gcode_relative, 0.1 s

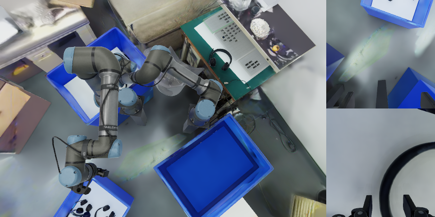R 291 446 -232, -15 4 -99, -94 31 15, 45. L -448 296 315, 0 1 -100, 10 100 1, 87. Camera -316 -36 1375, 23 4 -97, 17 -99 0

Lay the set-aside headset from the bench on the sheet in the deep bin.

T1 G91 G1 X-0.5 Y0.1 Z25.0 A0.0 B0.0 C0.0 S45.2
T2 G91 G1 X0.0 Y0.0 Z0.0 A0.0 B0.0 C0.0 S87.5
